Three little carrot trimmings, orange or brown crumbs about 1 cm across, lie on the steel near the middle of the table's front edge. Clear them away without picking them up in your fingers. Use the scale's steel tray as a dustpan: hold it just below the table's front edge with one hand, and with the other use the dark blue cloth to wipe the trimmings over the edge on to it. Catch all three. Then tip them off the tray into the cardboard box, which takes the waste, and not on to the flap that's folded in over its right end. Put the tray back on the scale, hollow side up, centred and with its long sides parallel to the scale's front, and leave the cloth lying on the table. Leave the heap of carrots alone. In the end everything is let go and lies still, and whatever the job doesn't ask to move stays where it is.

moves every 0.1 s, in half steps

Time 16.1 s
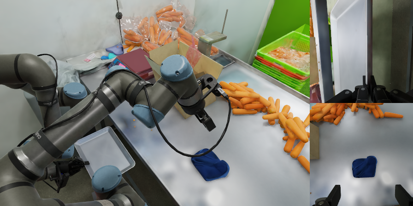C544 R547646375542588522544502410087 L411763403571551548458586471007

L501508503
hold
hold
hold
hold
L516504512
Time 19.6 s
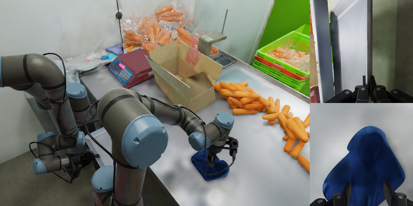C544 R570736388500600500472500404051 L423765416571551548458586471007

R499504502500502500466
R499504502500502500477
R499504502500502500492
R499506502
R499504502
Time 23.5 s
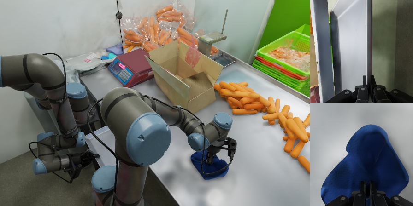C544 R569739391500600500468500405009 L423765416571551548458586471007

R471498541500518500491
R465498547500522500491
R460496555498528499491
R454498561498530499491
R447496564498532499491
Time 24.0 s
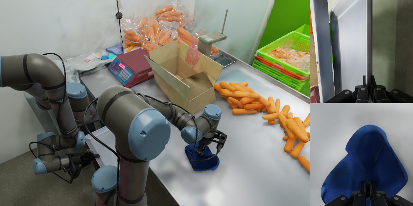C544 R560738402500600499450500413009 L423765416571551548458586471007

R443498564500534500491
R437496565500536500491
R435498566500536500491
R429498562500538500491
R429498560501538498491
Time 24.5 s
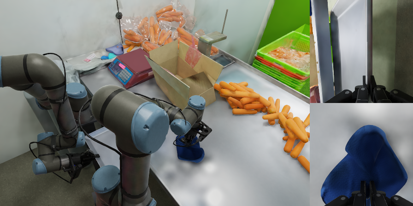C544 R546738416500600499428499431009 L423765416571551548458586471007

R426498556501538498491
R427498554501536498491
R429498548500536500492
R432498543500534500492
R435498538500532500492
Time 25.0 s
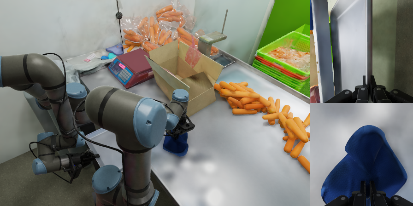C544 R530738428500600499411500454009 L423765416571551548458586471007

R441500532500530500492
R447500529500526500492
R456500522500522500492
R461500518501518498492
R472500511501514498492
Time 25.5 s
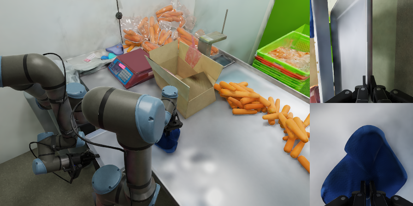C544 R519738433500600499404500471009 L423765416571551548458586471007

R481498507502508501492
R493498503
hold
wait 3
R490498505
R479498511501502498492
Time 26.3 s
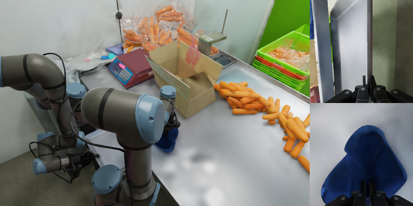C544 R517738434499600500404500473009 L423765416571551548458586471007

R469500516
R468502514
R470502515
R470500515
R480500509
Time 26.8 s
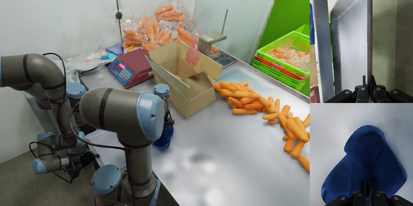C544 R510738438500600500403500474009 L423765416571551548458586471007

R480500509
R478502510
R480502509
R479502508
R478502510
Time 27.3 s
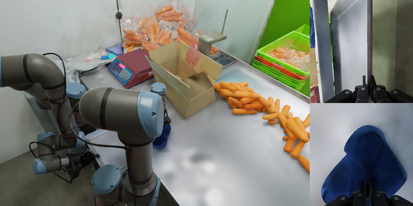C544 R506738440500600500403500474009 L423765416571551548458586471007

R480500509
R480500509
R479500511
R480500509
R480500509
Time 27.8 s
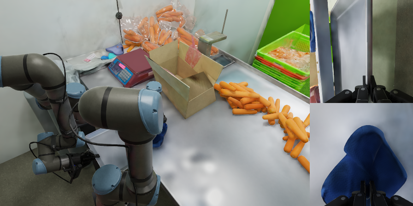C544 R502738442500600500403500474009 L423765416571551548458586471007

R478500513
R479500511
R482500510
R478502510
R480502509
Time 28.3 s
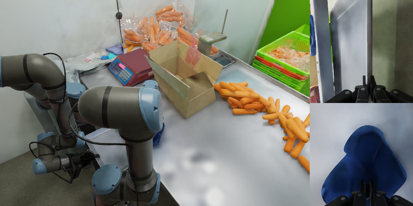C544 R497738444500600501403500474009 L423765416571551548458586471007

R479502511
R478502513
R481502512
R482502510
R479500511
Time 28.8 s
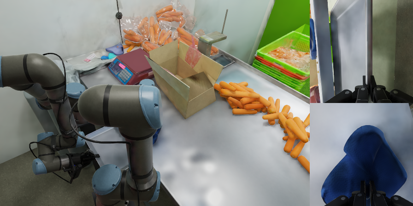C544 R493738447500600500403500474009 L423765416571551548458586471007

R479500511
R479500511
R478502513
R480502509
R480502509
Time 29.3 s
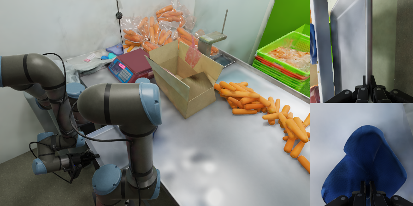C544 R489738449500600501403500474009 L423765416571551548458586471007

R479502511
R480502509
R481502512
R478500513
R481500512
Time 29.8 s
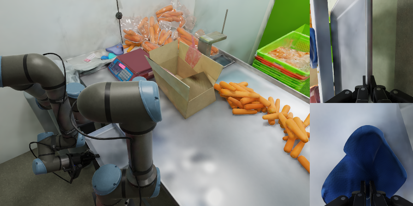C544 R484738452500600501403500474009 L423765416571551548458586471007

R486502515498486499492
R490502520498472499492
R486502527498460499492
R486502527499458502492
R484502526499458502492
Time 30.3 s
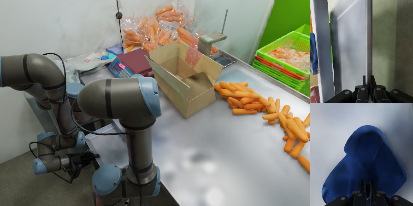C544 R481738457500600500412500452009 L423765416571551548458586471007

R483502525500458500492
R482500522500458500492
R481502524500458500492
R479502523500458500492
R476502520500458500492
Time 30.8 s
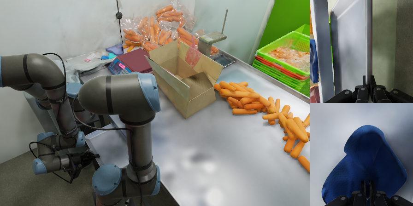C544 R477738462500600500432500426009 L423765416571551548458586471007

R475500518500458500492
R475500518500458500492
R475502515498458499492
R473502514498458499492
R470502510500458500492
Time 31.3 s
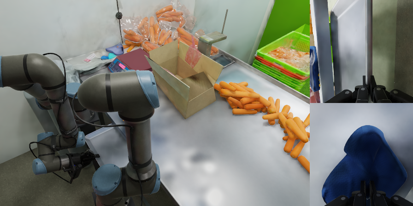C544 R472737465500600500460500409009 L423765416571551548458586471007

R470502510500458500492
R468502502500470500492
R469504493498482499492
R470502484
R472500481
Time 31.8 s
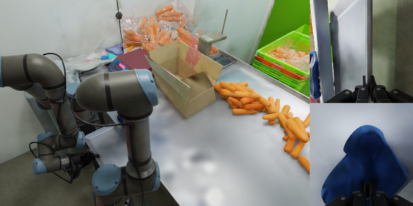C544 R465738465500600500476500403009 L423765416571551548458586471007

R482500487
R482500487
R481502489
R481502486
R484502488
